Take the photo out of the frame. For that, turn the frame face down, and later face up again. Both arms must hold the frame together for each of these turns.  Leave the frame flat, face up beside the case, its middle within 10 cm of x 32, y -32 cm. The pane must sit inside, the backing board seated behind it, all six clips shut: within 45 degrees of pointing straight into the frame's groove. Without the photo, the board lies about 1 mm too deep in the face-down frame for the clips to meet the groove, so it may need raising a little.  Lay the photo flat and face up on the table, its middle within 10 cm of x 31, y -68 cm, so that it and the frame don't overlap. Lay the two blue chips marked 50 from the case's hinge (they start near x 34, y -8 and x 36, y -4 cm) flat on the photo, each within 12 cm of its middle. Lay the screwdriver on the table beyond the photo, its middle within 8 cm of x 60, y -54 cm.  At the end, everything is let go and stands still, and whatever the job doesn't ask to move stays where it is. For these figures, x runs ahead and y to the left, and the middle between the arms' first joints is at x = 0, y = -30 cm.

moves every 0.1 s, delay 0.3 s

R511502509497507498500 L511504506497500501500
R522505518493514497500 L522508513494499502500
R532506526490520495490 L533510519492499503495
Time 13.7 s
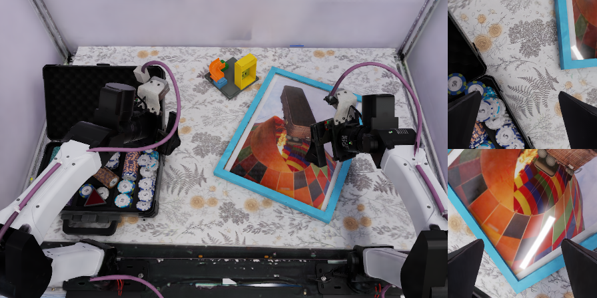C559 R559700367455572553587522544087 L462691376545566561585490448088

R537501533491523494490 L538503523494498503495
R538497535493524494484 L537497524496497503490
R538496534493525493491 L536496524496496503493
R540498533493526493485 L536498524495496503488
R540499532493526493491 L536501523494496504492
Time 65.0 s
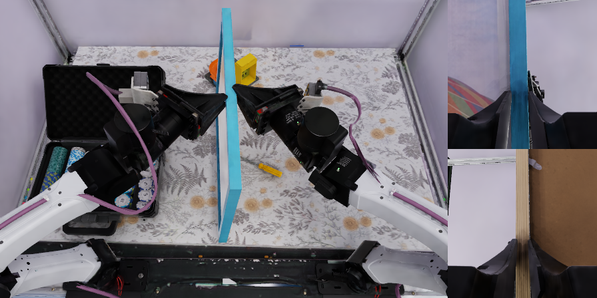C559 R511641370448495586494600502015 L502641364560504580512401496020

R542500507498498495490 L544501508498498490490
R542500507498498495490 L544501507498498490490
R541500506498498495490 L544501507498498490490
R541501506498498495490 L544503507498498490490
R541503506498498494490 L543504507498498489490
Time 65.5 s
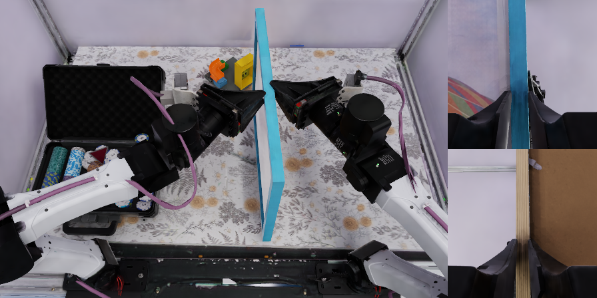C559 R529641372449502586505600500015 L520642366561499579502400497020

R531512506498497492490 L533515506498498486490
R520521505498497490490 L523524506498498484490
R498528505498497488490 L501532504498498482490
R481533504497497486490 L484538504497497479490
R466532503496497486490 L469537502496498479490
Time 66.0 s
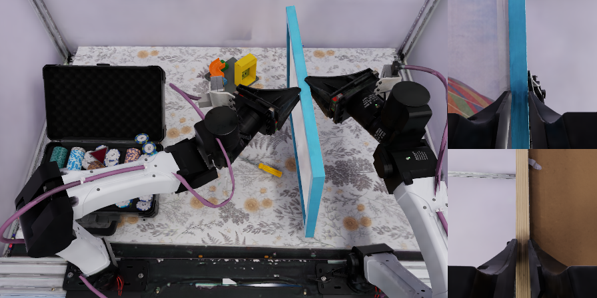C559 R545642374451508587517599500015 L536644368561491579490401497020

R461529503497499486490 L463534503496499480490
R458525504497500487490 L460530503497500480490
R456521503498501487490 L459526503497501480490
R456520503498501487490 L458525503498502480490
R457521503498501487490 L459526503498502480490
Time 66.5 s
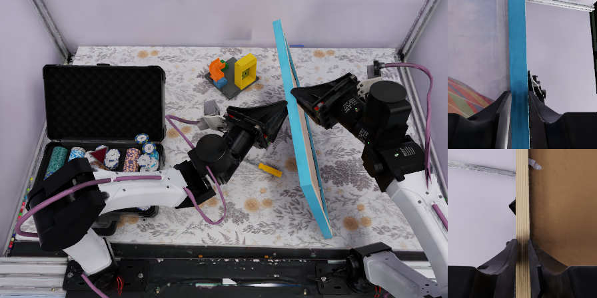C559 R535652375451520585539592500015 L527656368555479581469405497020

R470517502497501492490 L471520502497502485519
R482512502497501497490 L483514502497502491519
R492507501497501502490 L493507501497503495517
R494503501498501504490 L496511503495502497500
R494503502498500504490 L496512503495502498500
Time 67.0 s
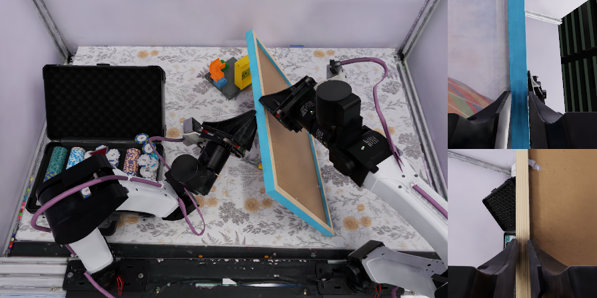C559 R522658375456530585556583500015 L515661369550467580451413495036

R494503502498500504490 L496512503495502498500
R494503502498500504490 L497512503495502499500
R495503502498500504490 L498511504495501499500
R497502502498501504490 L499510504496500500500
R498502502498501503490 L487512503497500501500
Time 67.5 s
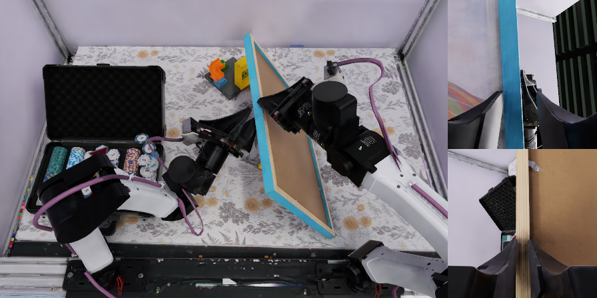C559 R521658375456530585556583500015 L514661368550466579449414496037

R499502501 L475514502497500503500
L472506502498497509500
R505498502 L470491506499492513500
R508496503501503501490 L472481511501488519500
R509498503501503499490 L476485513501486525500
